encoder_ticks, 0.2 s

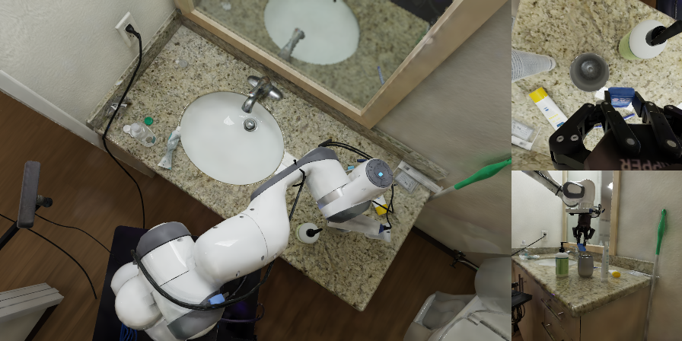R joints -37 16 -18 -105 1 113 -53, 339 -487 173, -14 5 -99, 6 100 4, 39. Camera 211 -250 1241, 19 3 -98, 14 -99 0
1628,2232,1845,859,2054,3339,1445,39

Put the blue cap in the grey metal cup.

1622,2250,1835,890,2045,3322,1458,0
